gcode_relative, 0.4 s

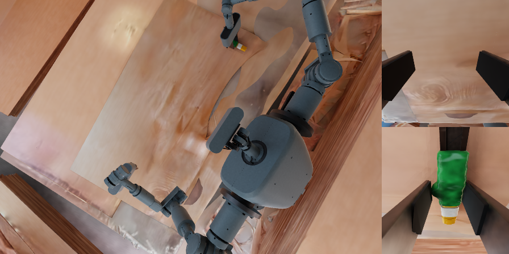R 377 -529 43, -30 -3 -95, 8 -100 1, 40. L 440 411 118, -4 0 -100, 2 -100 -1, 88. Camera 270 90 1455, 3 -5 -100, -83 -55 0

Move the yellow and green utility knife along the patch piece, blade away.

T1 G91 G1 X-5.5 Y-9.8 Z-0.5 A0.3 B0.1 C-0.6 S0.0
